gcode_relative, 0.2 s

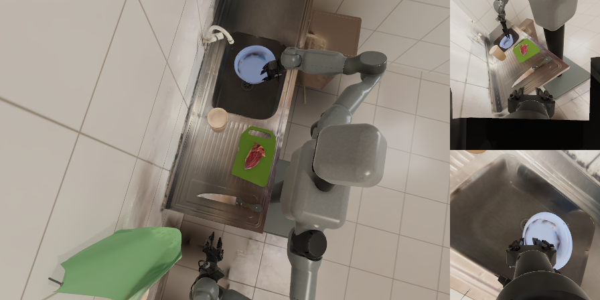R 286 -601 118, 35 -5 -94, 54 -81 24, 32. L 319 310 291, 3 -64 -77, -81 44 -40, 43. Camera 315 160 1578, 5 -19 -98, -97 -25 0

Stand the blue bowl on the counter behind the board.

T1 G91 G1 X-0.3 Y0.6 Z0.1 A0.0 B-0.1 C0.1 S35.1
T2 G91 G1 X0.0 Y0.0 Z0.0 A0.0 B0.0 C0.0 S42.7
